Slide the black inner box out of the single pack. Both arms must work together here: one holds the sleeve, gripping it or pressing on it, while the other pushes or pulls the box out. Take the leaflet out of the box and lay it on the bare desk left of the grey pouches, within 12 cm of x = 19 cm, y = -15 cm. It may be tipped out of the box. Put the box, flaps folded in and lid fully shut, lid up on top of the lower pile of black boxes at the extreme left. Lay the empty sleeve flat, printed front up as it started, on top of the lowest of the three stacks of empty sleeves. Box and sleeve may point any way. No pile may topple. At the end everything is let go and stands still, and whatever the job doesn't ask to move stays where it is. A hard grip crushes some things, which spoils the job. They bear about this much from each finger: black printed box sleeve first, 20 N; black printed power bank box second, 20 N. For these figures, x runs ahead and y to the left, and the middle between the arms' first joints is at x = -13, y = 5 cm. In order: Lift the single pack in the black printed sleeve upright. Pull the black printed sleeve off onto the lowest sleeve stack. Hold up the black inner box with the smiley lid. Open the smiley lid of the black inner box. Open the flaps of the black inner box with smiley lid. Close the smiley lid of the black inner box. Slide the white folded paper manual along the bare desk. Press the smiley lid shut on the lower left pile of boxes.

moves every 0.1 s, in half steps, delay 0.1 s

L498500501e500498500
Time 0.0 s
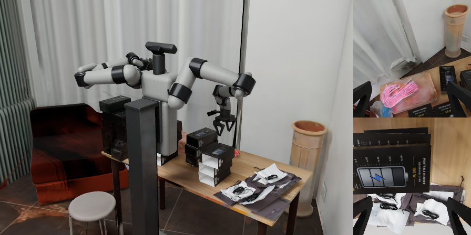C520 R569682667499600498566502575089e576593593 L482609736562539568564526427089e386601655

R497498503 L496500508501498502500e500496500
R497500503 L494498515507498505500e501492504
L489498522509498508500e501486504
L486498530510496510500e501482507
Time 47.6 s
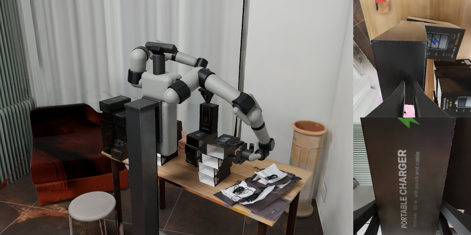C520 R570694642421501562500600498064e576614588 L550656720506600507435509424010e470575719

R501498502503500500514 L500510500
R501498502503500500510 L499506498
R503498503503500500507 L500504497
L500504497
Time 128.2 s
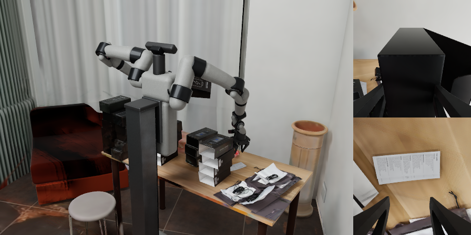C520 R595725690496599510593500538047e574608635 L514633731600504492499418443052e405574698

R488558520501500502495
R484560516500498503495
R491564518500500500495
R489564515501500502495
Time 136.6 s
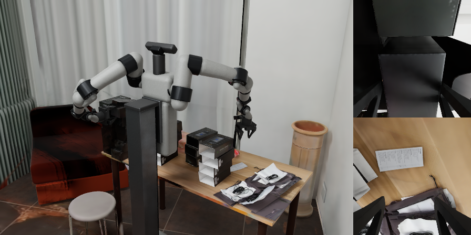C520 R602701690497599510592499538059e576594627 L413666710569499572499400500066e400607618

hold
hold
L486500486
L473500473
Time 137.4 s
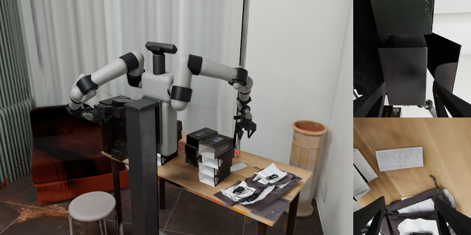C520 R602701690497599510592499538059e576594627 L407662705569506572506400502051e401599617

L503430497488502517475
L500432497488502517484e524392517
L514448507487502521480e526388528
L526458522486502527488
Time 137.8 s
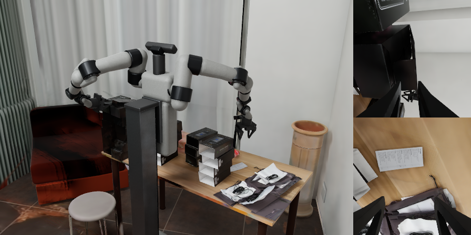C520 R602701690497599510592499538059e576594627 L407650705570518569517402508020e404583617

L539490538488502526487
L540518539490500519495e503452542
L533526527492502512500e497462544
L524530517494502505500
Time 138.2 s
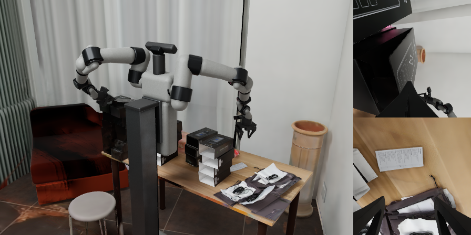C520 R602701690497599510592499538059e576594627 L413646711565536567535408516000e408569623

L513536510
L512534505
L505524509e486500524
L502522509e488496526
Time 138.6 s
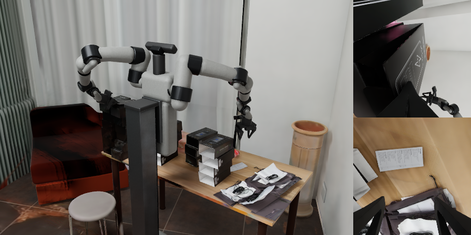C520 R602701690497599510592499538059e576594627 L417653713566540564538409518000e405568628

L504518505
L503514503
L502512506
L504512507
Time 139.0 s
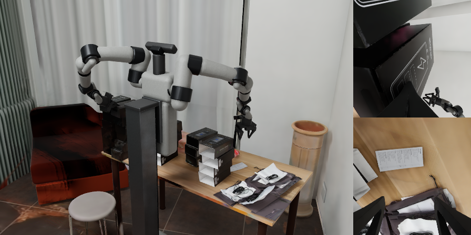C520 R602701690497599510592499538059e576594627 L417657714565541564539410519000e403568632

L505512506
L504510505
L503508500e497496513
L502506499e499494511
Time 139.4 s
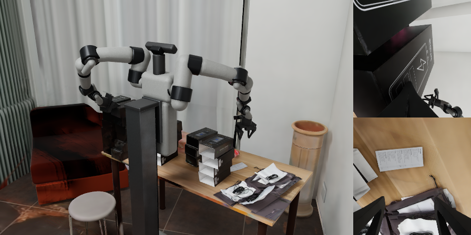C520 R602701690497599510592499538059e576594627 L418658716565539565537409517000e402569633

L502506496
L502506496
L502506496
L502506496
L502506496
L502506496
L502506496
L502504496
L502504496
L500504497
L500504497
L491480486499500498514
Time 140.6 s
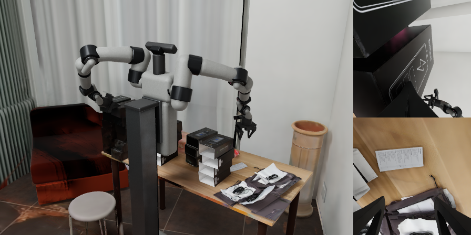C520 R602701690497599510592499538059e576594627 L418658716566538565537409517000e402569633

L483456476499500498506
L474446462498500501516
L479446455500498500511
L482452456502498499524e548454492
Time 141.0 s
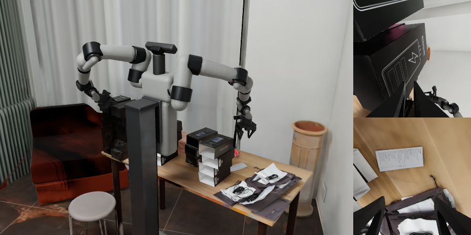C520 R602701690497599510592499538059e576594627 L414651710565540564538409518013e407564630

L480458460502498499518e545454504
L483462460500500500525
L485460463501500502518
L491476476500500500509e528474508
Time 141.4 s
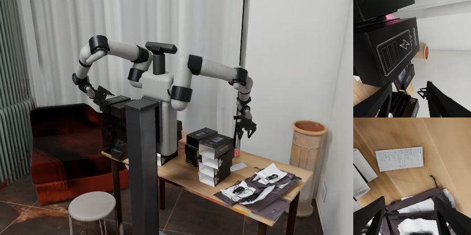C520 R602701690497599510592499538059e576594627 L410643702565540565537409518045e415557629

L498490494
L503494503
L503494503
L503494503
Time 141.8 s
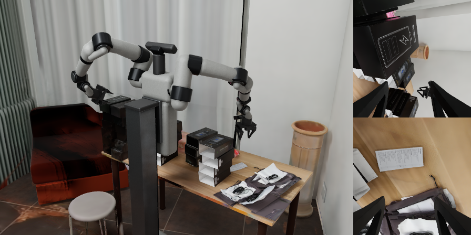C520 R602701690497599510592499538059e576594627 L409641699564541565537409520050e418554629

L503494503
L501496502
hold
hold
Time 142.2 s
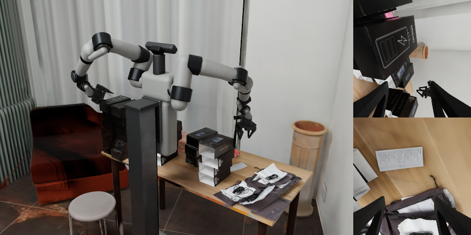C520 R602701690497599510592499538059e576594627 L409641700565540565537409519050e418554630

hold
hold
hold
hold
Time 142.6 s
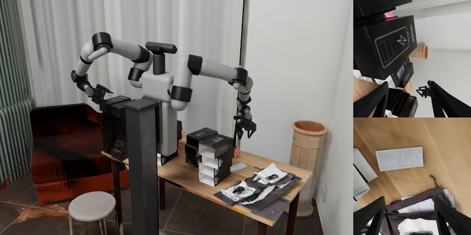C520 R602701690497599510592499538059e576594627 L409641700565540565537409519050e418554630

hold
hold
hold
hold
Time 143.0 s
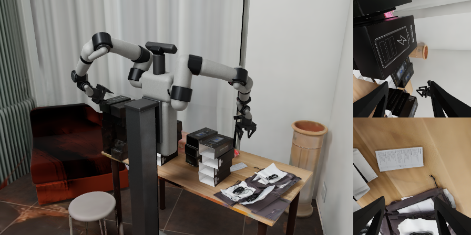C520 R602701690497599510592499538059e576594627 L410641700565540565537409519050e418554630

hold
hold
hold
hold
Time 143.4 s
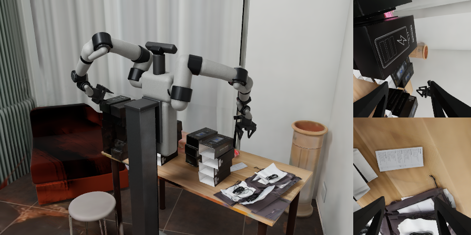C520 R602701690497599510592499538059e576594627 L410641700565540565537409519050e418554630

done
